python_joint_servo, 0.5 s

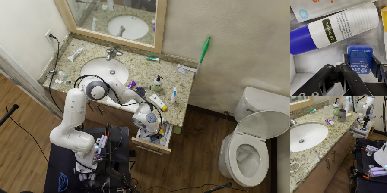R joints -17 49 -50 -132 67 150 77, 486 82 -103, 8 -12 -99, 95 -31 11, 39. Camera 406 -275 1332, 2 45 -89, 100 -4 0
arm.servo_j([-0.297, 0.854, -0.881, -2.312, 1.165, 2.622, 1.346])
arm.gripper.move(0.039)

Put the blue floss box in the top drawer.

arm.servo_j([-0.317, 0.853, -0.865, -2.304, 1.183, 2.627, 1.324])
arm.gripper.move(0.000)
